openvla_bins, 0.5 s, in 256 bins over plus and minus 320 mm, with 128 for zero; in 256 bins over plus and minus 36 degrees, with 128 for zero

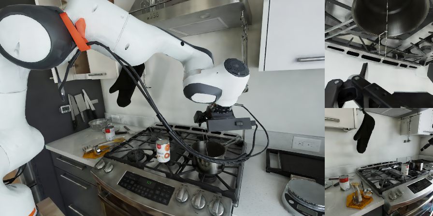R 212 73 708, 5 53 85, -100 7 1, 89. Camera 546, -7 -97 -24

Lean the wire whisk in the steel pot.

128 128 128 128 128 128 255
